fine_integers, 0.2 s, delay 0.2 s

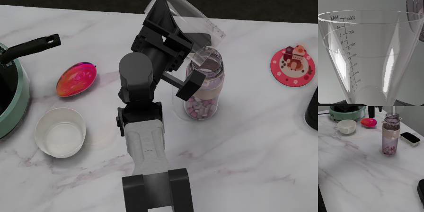R 546 -142 288, 74 -67 6, 24 18 -95, 71. Camera -59 40 1066, 45 -14 -88, -30 -95 0
54585,-14181,28825,-4588,16811,-15628,7126

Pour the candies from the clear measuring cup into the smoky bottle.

55255,-11447,26847,-8891,16636,-16994,6739
